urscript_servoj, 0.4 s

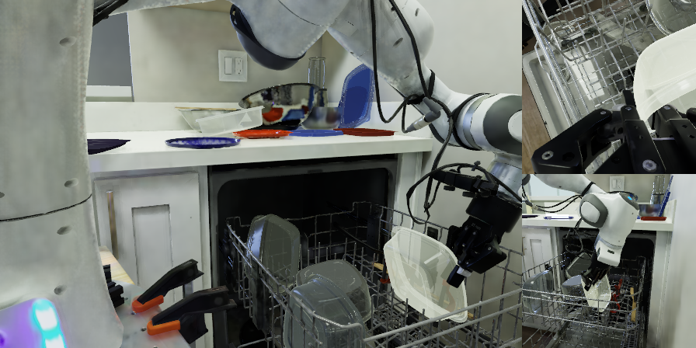R joints 11 73 -38 -66 46 98 9, 618 -98 -214, -38 24 -89, 63 77 -6, 15. Camera 2 -328 93, 59 78 -20, 80 -60 0
servoj([0.1938, 1.2685, -0.6605, -1.1447, 0.8042, 1.7085, 0.1573])
rq_move(211)

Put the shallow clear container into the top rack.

servoj([0.1082, 1.4341, -0.6308, -0.9096, 0.8049, 1.6845, 0.2179])
rq_move(254)
